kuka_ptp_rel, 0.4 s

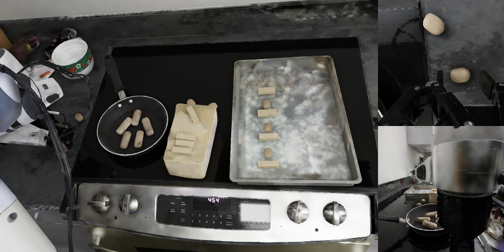R joints 45 44 -9 -101 10 145 34, 522 392 25, 0 -1 -100, 6 100 -1, 54. Camera -4 -208 872, 56 22 -80, 14 -98 -17

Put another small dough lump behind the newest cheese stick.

PTP_REL {A1 -0.12, A2 0.50, A3 0.08, A4 0.26, A5 0.04, A6 0.24, A7 -0.07}
GRIP(54.2)
